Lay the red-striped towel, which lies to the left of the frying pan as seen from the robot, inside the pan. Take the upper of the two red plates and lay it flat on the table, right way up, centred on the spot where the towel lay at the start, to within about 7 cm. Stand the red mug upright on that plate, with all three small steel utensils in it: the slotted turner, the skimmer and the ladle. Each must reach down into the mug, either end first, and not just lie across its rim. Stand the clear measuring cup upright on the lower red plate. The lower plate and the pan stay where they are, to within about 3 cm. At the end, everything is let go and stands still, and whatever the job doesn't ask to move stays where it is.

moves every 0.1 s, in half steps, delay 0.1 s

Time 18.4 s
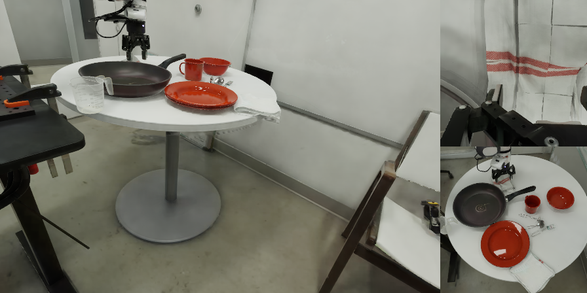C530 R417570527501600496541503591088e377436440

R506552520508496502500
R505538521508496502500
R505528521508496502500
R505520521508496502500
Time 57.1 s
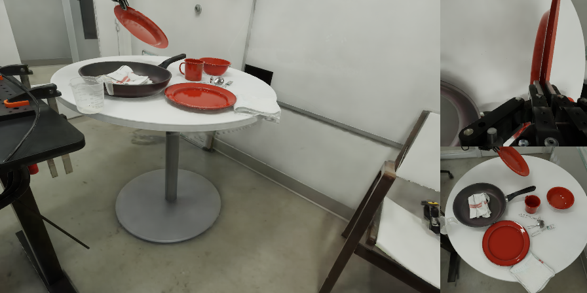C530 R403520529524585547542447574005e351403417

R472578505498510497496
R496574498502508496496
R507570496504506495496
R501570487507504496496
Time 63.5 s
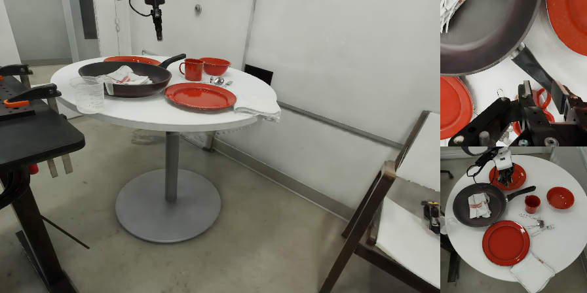C530 R449539512512599509471494595029e383415423

R663496537493422504500
R644508542497432502500
R629518545499438503500
R602524547503450501500
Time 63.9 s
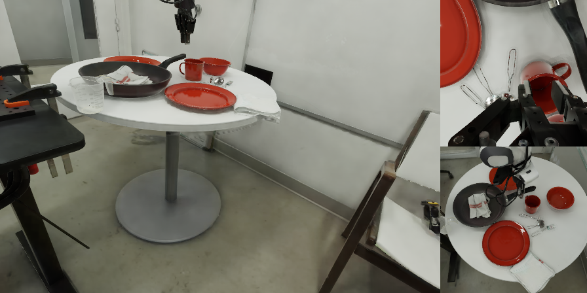C530 R476541512506600507438498579029e399429424

R580526547503458501500
R550522546504468499500
R529514543503476498500
R511498541503482498500
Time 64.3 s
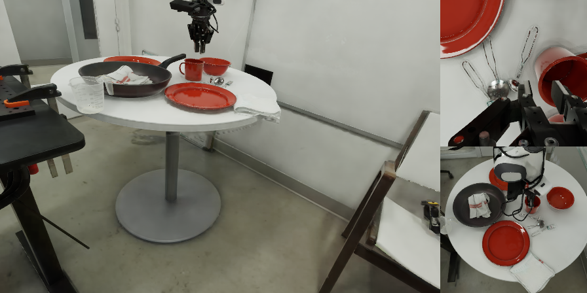C530 R487549514504600509428497570029e407442425

R499484537502486499500
R494474533502488499500
R491470530502488499500
R491470526502490499500
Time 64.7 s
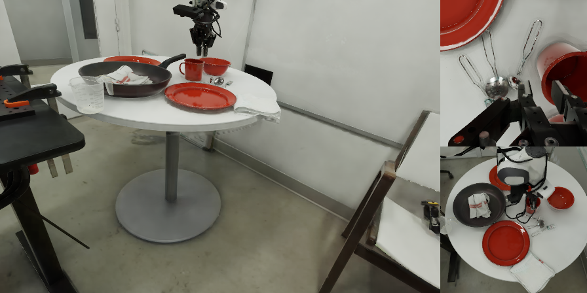C530 R488550515504599509427497568029e408447426

R490472524502490499500
R489476519500492500500
R490484514500494500500
R493490507
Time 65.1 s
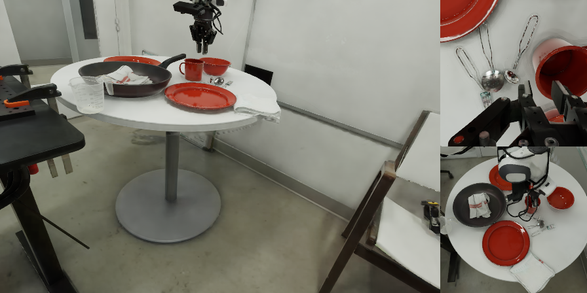C530 R487547518504599510425497565029e407447427

R496496501
hold
R499500496
R499500496
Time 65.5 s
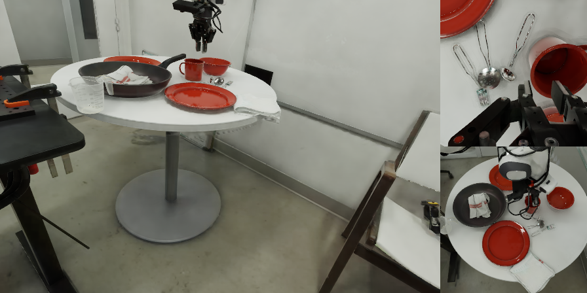C530 R487547519504599510424497565029e407447427

R499500496
R499500496
R498500497
hold
R496500498
hold
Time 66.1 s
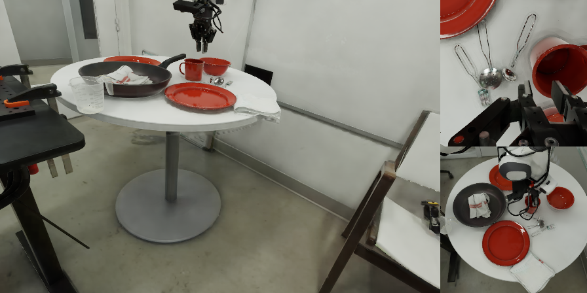C530 R487547518504599510424497565029e407447427

hold
hold
hold
hold
hold
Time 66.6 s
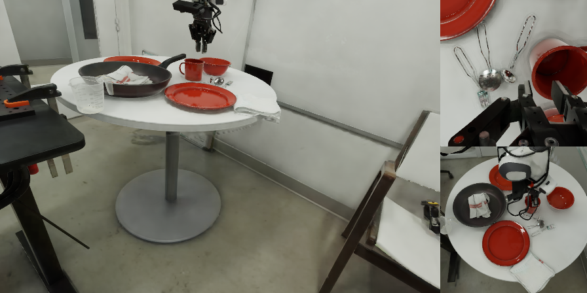C530 R487547518504599510424496565029e407447427

hold
hold
hold
hold
